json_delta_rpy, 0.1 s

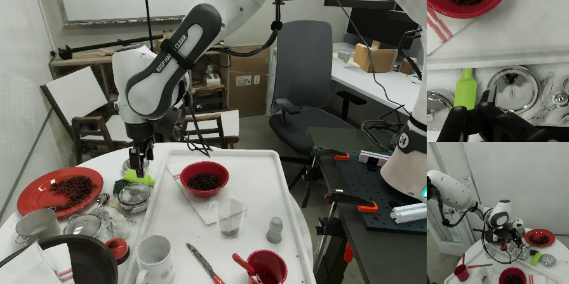R 695 -39 157, 1 3 -100, -2 100 3, 83. Camera 434 572 638, 9 -85 -52, -99 -10 0

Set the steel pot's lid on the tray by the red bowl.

{"arm": {"position": {"x": 3.4, "y": -1.0, "z": -6.3}, "rotation": {"roll": -0.1, "pitch": 0.1, "yaw": 0.2}}}
